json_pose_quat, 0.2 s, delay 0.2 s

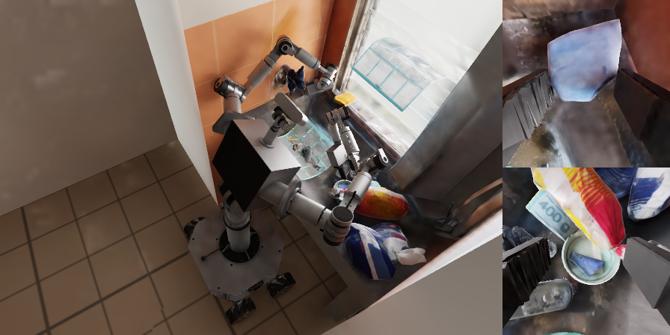R 361 -165 152, 9 -65 -76, -97 -23 9, 72. L 566 367 155, 36 49 -79, 92 -32 22, 59. Camera -468 -623 1440, 28 47 -84, 86 -51 0
{"right": {"position": [0.361, -0.165, 0.152], "rotation": [0.248, 0.745, -0.568, 0.246], "gripper": 0.072}, "left": {"position": [0.566, 0.367, 0.155], "rotation": [0.091, -0.751, -0.575, -0.311], "gripper": 0.059}}

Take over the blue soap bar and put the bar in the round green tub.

{"right": {"position": [0.368, -0.170, 0.250], "rotation": [0.156, 0.913, -0.288, 0.243], "gripper": 0.062}, "left": {"position": [0.531, 0.270, 0.208], "rotation": [0.010, -0.768, -0.467, -0.437], "gripper": 0.054}}
